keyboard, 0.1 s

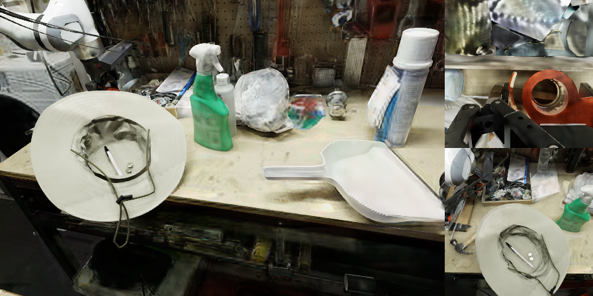R -427 396 926, 3 99 14, -24 15 -96, 76. Camera 430, -5 57 82, 100 9 0

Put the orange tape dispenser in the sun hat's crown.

> x40
